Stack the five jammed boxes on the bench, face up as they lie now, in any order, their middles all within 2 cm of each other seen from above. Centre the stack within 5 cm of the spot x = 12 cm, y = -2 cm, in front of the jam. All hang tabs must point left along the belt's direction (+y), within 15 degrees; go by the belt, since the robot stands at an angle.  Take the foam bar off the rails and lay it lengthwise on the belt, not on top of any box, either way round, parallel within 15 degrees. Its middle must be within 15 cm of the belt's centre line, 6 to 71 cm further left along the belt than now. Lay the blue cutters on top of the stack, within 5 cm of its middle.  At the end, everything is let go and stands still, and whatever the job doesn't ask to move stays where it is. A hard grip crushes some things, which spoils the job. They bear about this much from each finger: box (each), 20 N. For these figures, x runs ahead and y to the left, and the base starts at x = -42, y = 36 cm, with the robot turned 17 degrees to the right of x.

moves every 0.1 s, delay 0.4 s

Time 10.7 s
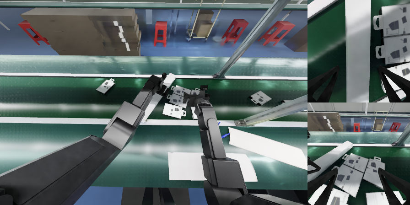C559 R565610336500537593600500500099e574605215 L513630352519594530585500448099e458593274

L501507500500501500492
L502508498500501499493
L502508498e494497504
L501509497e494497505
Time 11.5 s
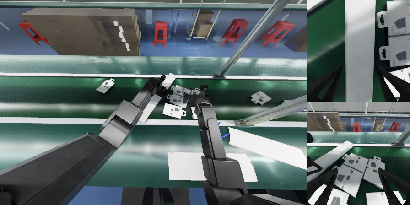C559 R565610336500537593600500500099e574605215 L512635352519594529585499448086e455592276

L503506498e497496505
L504503498499500500495e497496505
L501500500500501501495
L502499501500501500492
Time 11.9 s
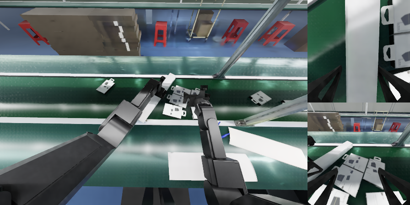C559 R565610336500537593600500500099e574605215 L511637353518594530585500448086e454591276

L501499500500501500492
L501500499500500500492
L502500499500500500492
L502500499500501500492
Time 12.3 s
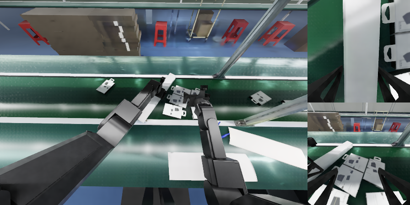C559 R565610336500537593600500500099e574605215 L512638352518594529585500448080e453590278

L501499500500500500492
L501499500500500500492
L501499500500500499492
L501500500500500500493
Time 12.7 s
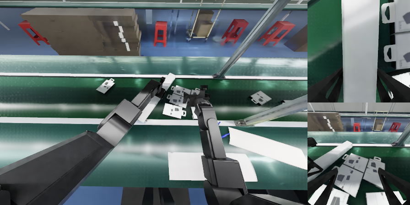C559 R565610336500537593600500500099e574605215 L512638352518594529585500448068e453590278

L500500500500500500495
L500500500500500500495
L500500500500500500506
hold
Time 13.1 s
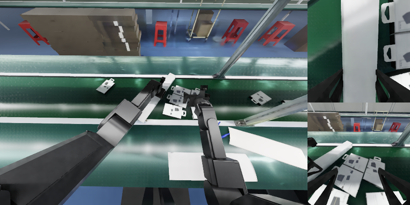C559 R565610336500537593600500500099e574605215 L512638352518594529585500448062e453590278

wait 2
R500500499499494500500 L500497500
R500500498498489500500 L500493500
R508500496496476497500 L501485501
R508500494494464497500 L500477502
R521502494493456491500 L497474503502502499500
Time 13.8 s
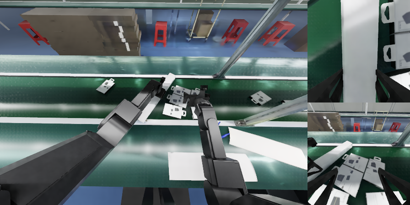C559 R564610336498537593600501502099e577605216 L512638352518594529585500448062e453590278

R520500498494451491500 L493474503503504498500e482494507
R521503499494449488500 L475483500502510499500e464492504
R520508499494450488500 L458491498503516501500
R519508500495450489500 L439497496502521501500
